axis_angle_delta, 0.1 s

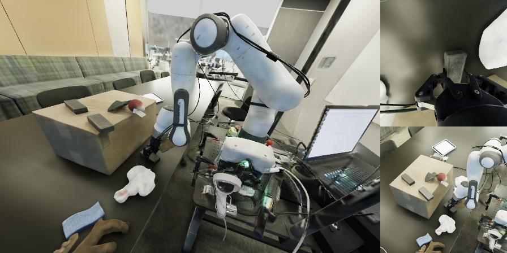R 498 107 19, 26 13 -96, 28 94 21, 53. Camera 196 563 595, 17 -83 -53, -95 -29 15

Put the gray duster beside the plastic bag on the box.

position: -0.7 0.3 4.5; rotation: -0.07 0.07 -0.99 0.8; gripper: 1.4
